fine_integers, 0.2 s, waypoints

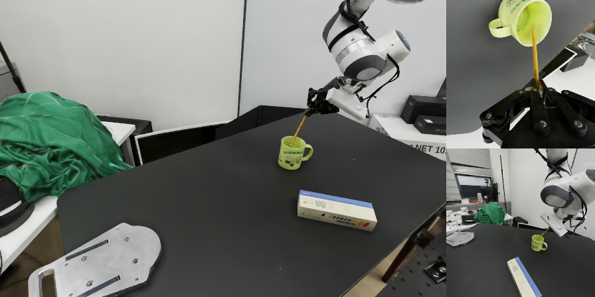R 649 -339 187, 58 10 -81, 53 71 47, 7. Camera 127 387 588, 68 -47 -56, -55 -83 2
64902,-33863,18731,9357,23889,4378,734

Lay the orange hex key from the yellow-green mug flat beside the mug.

63940,-34108,22296,10528,24229,4918,0
